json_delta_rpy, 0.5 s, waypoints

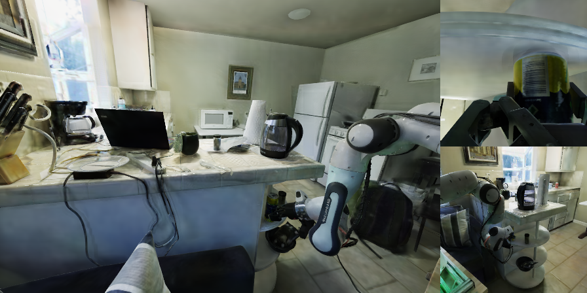R 632 0 -278, 79 22 -58, -27 96 0, 59. Camera 134 617 293, 82 -49 -28, -50 -86 4

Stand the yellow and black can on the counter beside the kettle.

{"arm": {"position": {"x": -7.7, "y": 0.9, "z": 16.9}, "rotation": {"roll": 0.0, "pitch": -0.1, "yaw": 0.1}, "grip": 0.21}}
